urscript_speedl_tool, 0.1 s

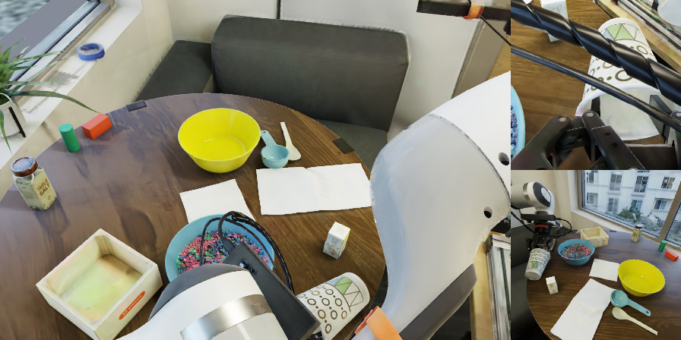R 81 609 289, 62 62 49, 61 1 -79, 51. Camera 651, 0 71 71, 100 0 0

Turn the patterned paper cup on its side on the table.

speedl(in_tool([-0.005, 0.001, -0.002, 0.00, 0.00, 0.00]), a=5)
rq_move(106)
